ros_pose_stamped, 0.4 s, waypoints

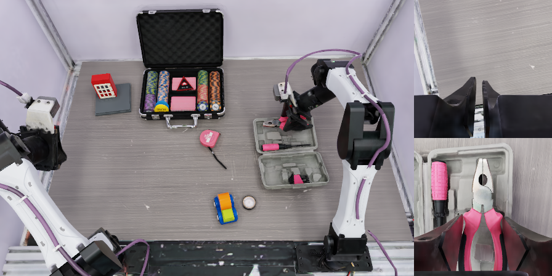R 412 -210 73, -7 71 -70, 100 8 -2, 47. L 201 391 274, 65 -11 -75, -15 -99 0, 10. Camera -156 19 971, 49 2 -87, 0 -100 -2
right_pose: {position: {x: 0.4120, y: -0.2103, z: 0.0732}, orientation: {x: -0.629, y: -0.676, z: -0.254, w: 0.288}}
right_gripper: {position: 0.0470}
left_pose: {position: {x: 0.2014, y: 0.3906, z: 0.2742}, orientation: {x: 0.933, y: -0.072, z: 0.353, w: 0.029}}
left_gripper: {position: 0.0100}

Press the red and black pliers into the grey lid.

right_pose: {position: {x: 0.4125, y: -0.2113, z: 0.0610}, orientation: {x: -0.628, y: -0.677, z: -0.255, w: 0.287}}
right_gripper: {position: 0.0328}
left_pose: {position: {x: 0.2014, y: 0.3906, z: 0.2741}, orientation: {x: 0.933, y: -0.072, z: 0.352, w: 0.030}}
left_gripper: {position: 0.0095}
